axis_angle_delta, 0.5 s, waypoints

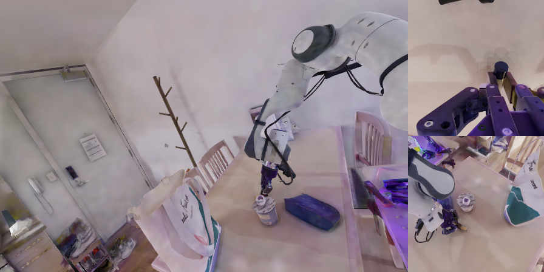R 548 -183 29, 45 19 -87, -38 92 0, 15. Camera 224 536 613, 57 -79 -23, -79 -47 -39

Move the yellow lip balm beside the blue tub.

position: 0.4 -0.1 -1.0; rotation: -0.26 -0.76 -0.60 0.6; gripper: 0.0
